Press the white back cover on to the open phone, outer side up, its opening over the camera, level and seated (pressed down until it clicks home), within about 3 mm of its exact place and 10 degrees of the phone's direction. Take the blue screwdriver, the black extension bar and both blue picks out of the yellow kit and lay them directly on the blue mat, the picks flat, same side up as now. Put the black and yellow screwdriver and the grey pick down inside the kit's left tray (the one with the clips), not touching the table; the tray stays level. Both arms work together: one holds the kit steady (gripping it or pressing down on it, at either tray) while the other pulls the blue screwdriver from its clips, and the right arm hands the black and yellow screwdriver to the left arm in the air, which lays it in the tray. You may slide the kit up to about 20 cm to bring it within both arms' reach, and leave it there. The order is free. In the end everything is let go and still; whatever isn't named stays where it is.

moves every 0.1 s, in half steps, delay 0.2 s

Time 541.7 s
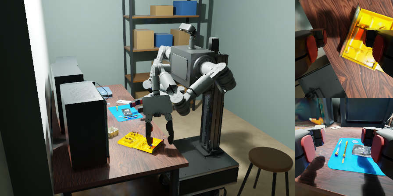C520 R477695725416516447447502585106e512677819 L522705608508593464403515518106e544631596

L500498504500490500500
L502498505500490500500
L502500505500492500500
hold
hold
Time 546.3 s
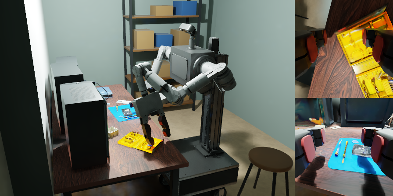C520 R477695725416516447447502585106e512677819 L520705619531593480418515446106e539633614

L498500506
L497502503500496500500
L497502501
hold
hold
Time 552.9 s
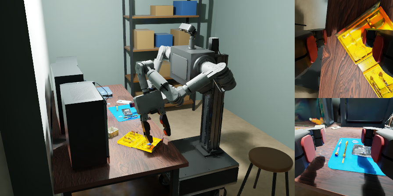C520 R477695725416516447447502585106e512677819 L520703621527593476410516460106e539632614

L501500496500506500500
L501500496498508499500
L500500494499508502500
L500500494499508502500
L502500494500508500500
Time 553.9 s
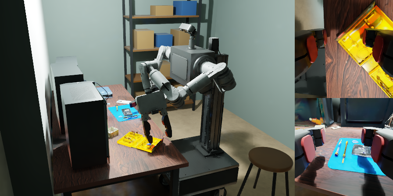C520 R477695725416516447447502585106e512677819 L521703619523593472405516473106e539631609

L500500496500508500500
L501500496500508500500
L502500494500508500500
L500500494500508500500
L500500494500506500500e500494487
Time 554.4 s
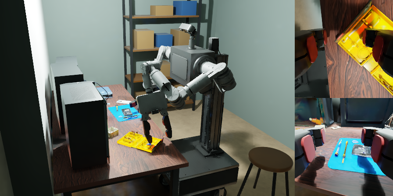C520 R477695725416516447447502585106e512677819 L520703618521593470403515479106e540631609

Le500492489
L500500496500504500500
L500500496500508500500
L500500496499508502500
L501500496499508502500
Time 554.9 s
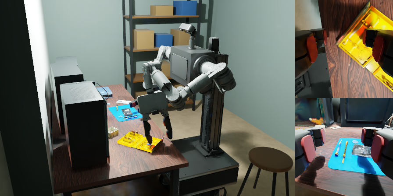C520 R477695725416516447447502585106e512677819 L521703616520593469402516486106e540631606

L501502496500506500500
L500502494500506500500
L500500494500508500500
L500500494500508500500
hold
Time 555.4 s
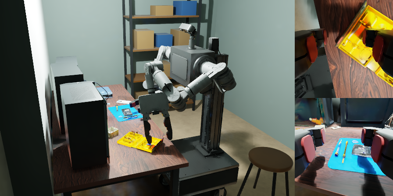C520 R477695725416516447447502585106e512677819 L521704615516593468401515493106e541632605

L501502498
hold
L500502500
L500504500
hold
L501502498
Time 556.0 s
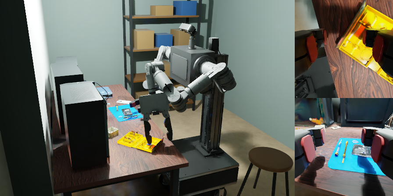C520 R477695725416516447447502585106e512677819 L521704615516593467401515496106e541632604

L501504498
hold
hold
hold
L500498500
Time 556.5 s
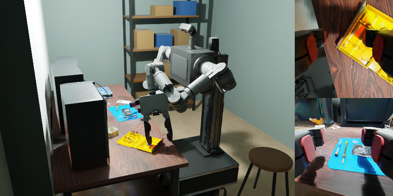C520 R477695725416516447447502585106e512677819 L521705614516593467401515496106e541632604

L500496500
L500496500
L500494500
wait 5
L503502499
L503504499
L501504498
L504502501500490500500
L507502505500480500500
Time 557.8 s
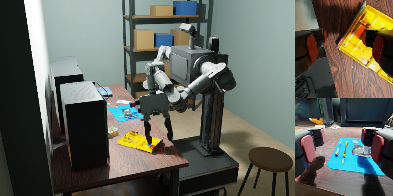C520 R477695725416516447447502585106e512677819 L521705614516593467401515497106e541632604

L507504509500474500500
L507502511500470500500
L501500513500472500500
L495500513500478500500
L493500512500480500500
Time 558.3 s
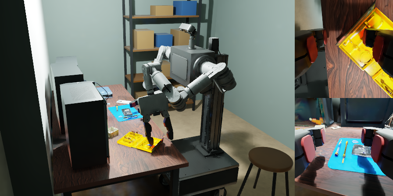C520 R477695725416516447447502585106e512677819 L522705616522593471404515476106e541632606

L497500509500488500500
L497500507500490500500
L495500509500490500500
L495500509500490500500
L495500509500490500500
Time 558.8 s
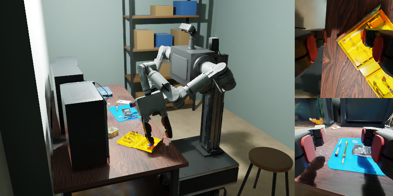C520 R477695725416516447447502585106e512677819 L522705618527593474409515462106e540631609

L496500505500490500500
L496500505500494500500
L496500505500496500500
L497500503500494500500
L496500505
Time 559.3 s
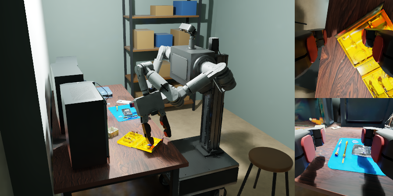C520 R477695725416516447447502585106e512677819 L521705620529593476412515455106e539632612

L496500505500496500500
L496500505502494501500
L496502505
L497500503500496500500
L499500504500494500500
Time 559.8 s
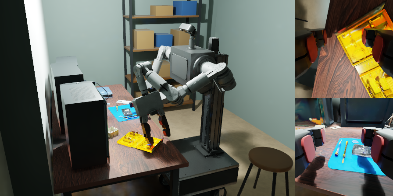C520 R477695725416516447447502585106e512677819 L520705621530593478415516450106e539632614

L497500503
L497500503
L497500503
L497500503
L497500503500498500500
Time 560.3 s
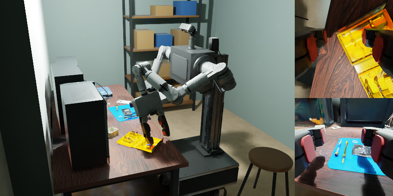C520 R477695725416516447447502585106e512677819 L519705622530593479416516448106e539632616

L497500503
hold
hold
hold
hold
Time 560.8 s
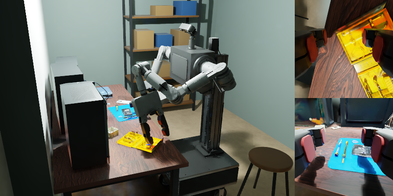C520 R477695725416516447447502585106e512677819 L519705622531593479417516447106e538631616

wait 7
L500496500
L501494498
L503490499
L504484500
L505476498
L504470495
L503470497
L503474499
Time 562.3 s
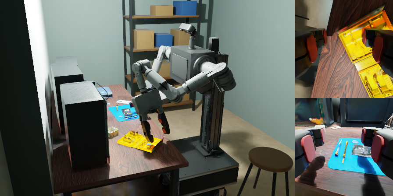C520 R477695725416516447447502585106e512677819 L519701622531593480416516447106e538630617

L503486499
L503496499
hold
hold
L500500500500500500500e500500500
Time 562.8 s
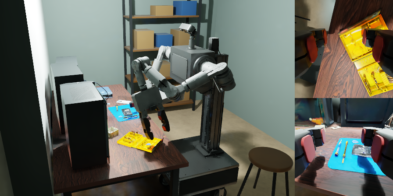C520 R477695725416516447447502585106e512677819 L519697622531593480416516448106e537627617

L499500497500504500500e501500498
L497500497503508499500e500498496
L495502496505512498500e500498494
L492502493505518498500e501498492
L490502492507522498500e502498490
L491502490507526498500e500498487
L489502489507528498500e501496485
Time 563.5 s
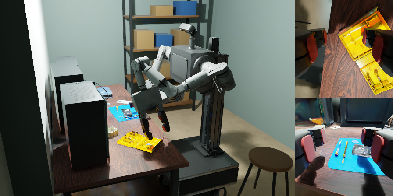C520 R477695725416516447447502585106e512677819 L518697621530593480412520458106e537626616

L487502489510530497500e501494485
L488502487510534495500e502494484
L487502484510538495500e502494484
L486502486510540495500e503494482
L487502484510542495500e503492480
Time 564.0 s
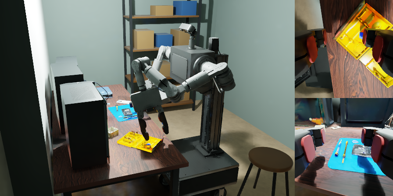C520 R477695725416516447447502585106e512677819 L515697618527594480404525487106e537625612

L485502484510544495500e504494478
L485502484510546495500e504494478
L485502482510548495500e505492476
L485502482511548493500e505492476
L487502482511548493500e504490478
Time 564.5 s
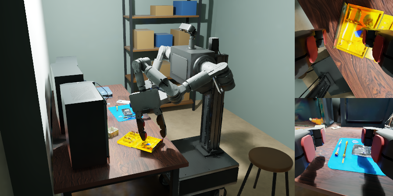C520 R477695725416516447447502585106e512677819 L511698614523595479408528528106e538623607

L487502482511550493500e506492479
L488502481509552493500e506490479
L488502481509552493500e506488479
L490502481509550493500e506490479
L490502481509550493500e506490479
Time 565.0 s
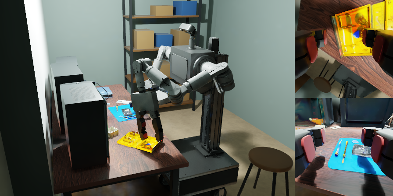C520 R477695725416516447447502585106e512677819 L508699609519596479433528569106e539621601

L490502481510550491500e505488481
L491502484507550492500e505488481
L493502485507548492500e507488481
L494502483507546492500e507490481
L494500483507544492500e507490481
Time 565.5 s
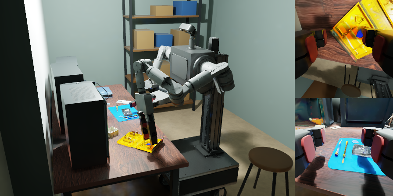C520 R477695725416516447447502585106e512677819 L505699604516596479474525594106e541618595

L495500485507544492500e506490483
L497502486505542493500e506492483
L499502487505538493500e508492484
L498502489505536493500e508492484
L497502490504534495500e507492486
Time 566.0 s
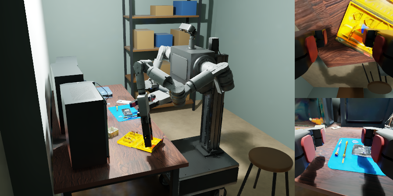C520 R477695725416516447447502585106e512677819 L504699600514597479515519597106e543616591

L497502490504530495500e507494488
L500500489504526495500e506494489
L499500491504524495500e505494491
L498502493501520496500e503496493
L500502496501516498500e502496494
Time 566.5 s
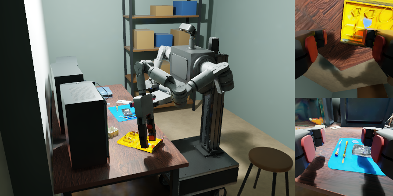C520 R477695725416516447447502585106e512677819 L503700598513597479540514590106e544614588

L501500496501512498500e502498494
L501500498501506498500e501498498
Le500500500
hold
hold
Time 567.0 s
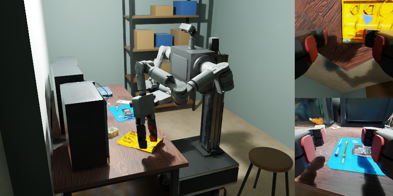C520 R477695725416516447447502585106e512677819 L503700597512597479552512585106e545613586

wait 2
L501502498500498500500
L501502498500494500500
L503504499500492500500
L503504499500492500500e496538516
L503502497500494500500e497546520
L503504497500494500500
L503504497500494500500
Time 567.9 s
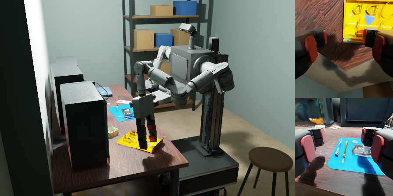C520 R477695725416516447447502585106e512677819 L504700596513597479547512587106e545616588

L501504498500494500500
L503504499500492500500e498518510
L503504499500492500500e498522510
L503506499500494500500
L503506499500494500500
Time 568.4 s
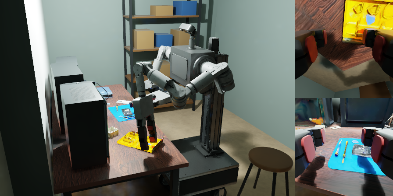C520 R477695725416516447447502585106e512677819 L504701595514597480543512589106e544620590

L503504499
L501502498
L501504498
L500506500
L500506500
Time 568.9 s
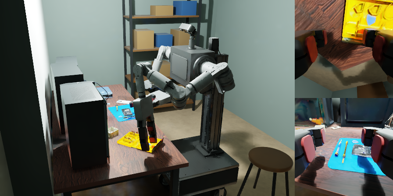C520 R477695725416516447447502585106e512677819 L505702595515597481541512591106e544622590

L500504500
L500504500
L500504500
L500506500
L500506500
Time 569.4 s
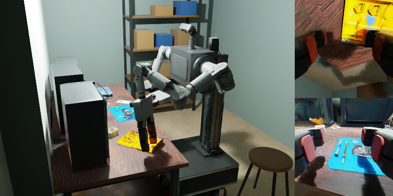C520 R477695725416516447447502585106e512677819 L505703596515597481540511591106e545623590

hold
L500502500
L500504500
L500504500
L500504500
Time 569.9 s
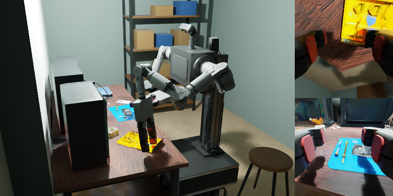C520 R477695725416516447447502585106e512677819 L505704596515597481540511591106e545623590

L500504500
L500504500
L500504500
L500504500e500512504
L500504500e500512504
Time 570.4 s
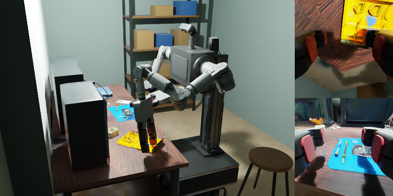C520 R477695725416516447447502585106e512677819 L505705596515597481540511591106e545624590

L501504498
L500500500
hold
L500500500
hold
L499498502
L499498502
L497498503
L498500506
L498500506
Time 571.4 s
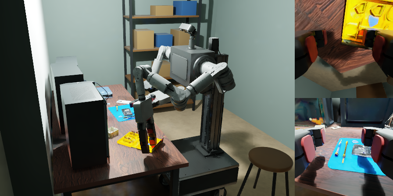C520 R477695725416516447447502585106e512677819 L505706595515597481539512591106e545625591

L499500504
L499498502
L499498504
L498500506
hold
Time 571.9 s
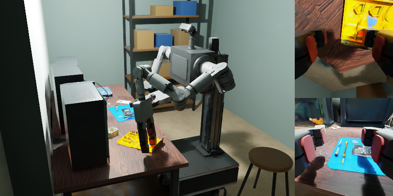C520 R477695725416516447447502585106e512677819 L505706596515597481540512591106e544625592

hold
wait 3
L497500501
L497500503
L497498503
L497496503501500503500
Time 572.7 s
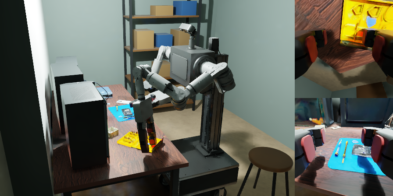C520 R477695725416516447447502585106e512677819 L504706597516597481540512591106e544625592

L497496503
L497496501502500505500
L497494501503500510500
L497494501503500510500
L499494502504500508500
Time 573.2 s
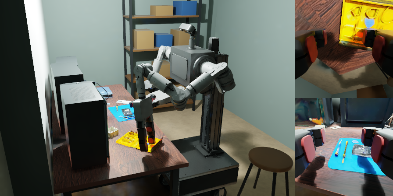C520 R477695725416516447447502585106e512677819 L503705598511598482540512591106e545625591

L499496502503500510500
L497496501503500510500
L497494501503500510500e519500471
L497494501505500510500e521498465
L497496501505500510500
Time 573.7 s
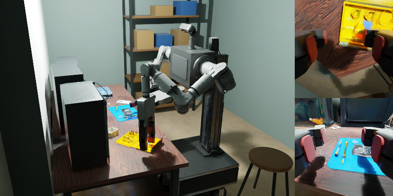C520 R477695725416516447447502585106e512677819 L502703599502599485539513591106e549629586

L495496502503500510500
L495496502
L495496502
L495498502e498484495
L493498502e498484493
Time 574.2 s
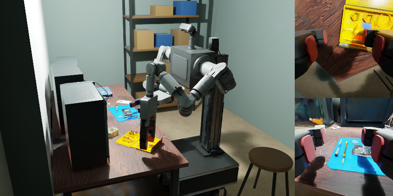C520 R477695725416516447447502585106e512677819 L501702599496599487538513592106e553629581

L495498502
hold
hold
hold
hold
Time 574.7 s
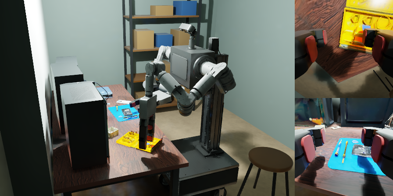C520 R477695725416516447447502585106e512677818 L500701600495599488537513592106e552627581

hold
R502502490500498500500e501500498
R508504460502494501500e502502490
R518510423502488501500e508504478
R527514388502484501500e513504466
R534516361504480501500e517504455
R540516346504478500500e518502451
R544516337503476497500e520500446
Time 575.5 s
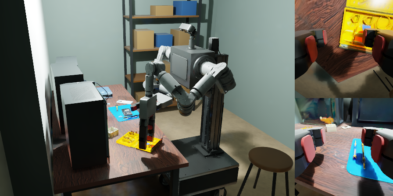C520 R482697706422516439438500579106e514677813 L500701600495599488537513592106e552627581

R547514334504476495500e519498443
R550512337504474495500e522496442
R550508348502476494500e520494448
R550502361501478492500e521492448
R546498381501480492500e517492455
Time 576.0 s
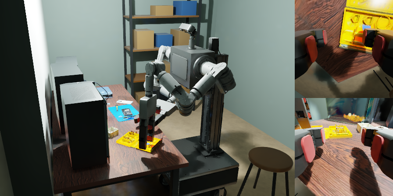C520 R494701663438521424423499563106e519677800 L500701599495599488537513592106e552627581

R540496404498482493500e513492464
R532496431498486495500e509494476
R519496460499492497500e506496483
R507498486e503498493
hold
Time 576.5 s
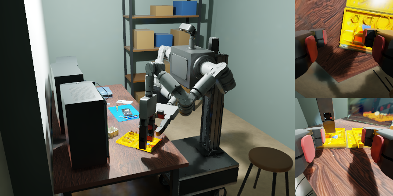C520 R504700637452523416414504550106e522675790 L500701599495599488537513592106e552627581

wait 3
R500502500
R499504502
R499504502
R499504502
Re514508509
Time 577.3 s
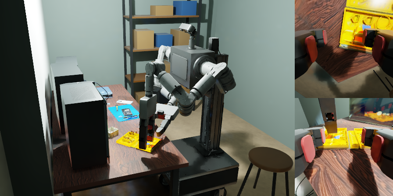C520 R504701636452524415413504550106e523675790 L500701599495599488537513592106e552627581

R499504502e515508510
R501506503
R499506502
R499506502
hold
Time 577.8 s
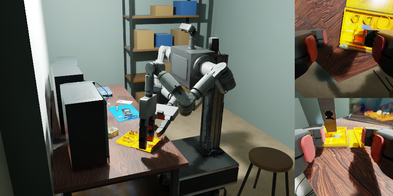C520 R504702637452524415413504550106e524676791 L500701599495599488537513592106e552627581

R499502502
R499504502e514506509
R500506500e515508510
R502506501
R500506500
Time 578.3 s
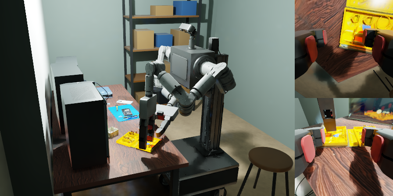C520 R504703637452524415413504550106e525676792 L500701599495599488537513592106e552627581

R500506500
R500506500
hold
Re512506507
R500504500e514506507
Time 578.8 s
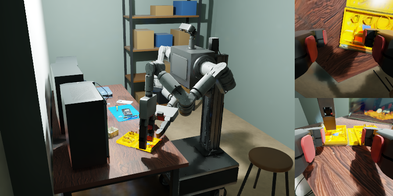C520 R504704637452524415413504550106e526677792 L500701599495599488537513592106e552627581

R502506501
R500504500
R500504500
R500504500
R500506500
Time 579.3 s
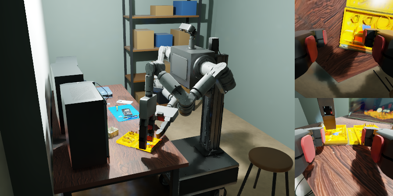C520 R504704637452524415413504550106e528677793 L500701599495599488537513592106e552627581

R500506500
R497504501e516506508
R498504499e518506509
R502508501
R500500500
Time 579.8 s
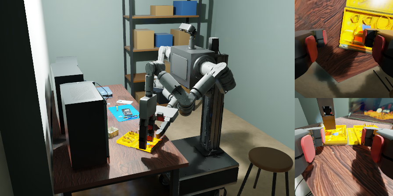C520 R504705637452523415413504550106e529678793 L500701599495599488537513592106e552627581

R500500500
hold
hold
R500504500
R500506500
R500506500
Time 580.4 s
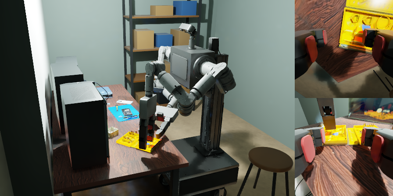C520 R504705637452523415414504550106e530678794 L500701599495599488537513592106e552627581

R500506500
R500506500
R499504502
R499504502
R499506502
